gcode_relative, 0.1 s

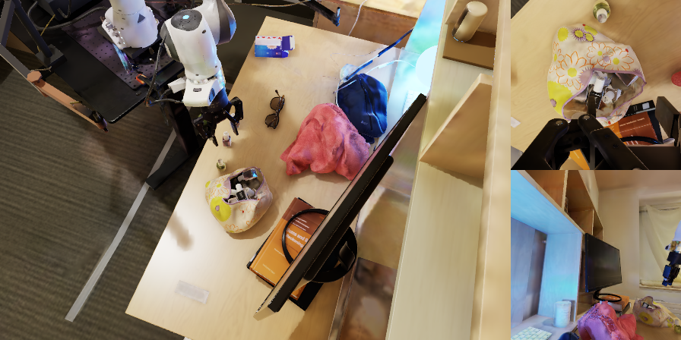R 625 -168 220, 32 -8 -94, 26 97 0, 60. Camera 1074 -530 1138, -31 33 -89, 74 67 -1

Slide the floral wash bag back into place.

G91 G1 X0.0 Y0.0 Z0.0 A0.0 B0.0 C0.0 S60.5
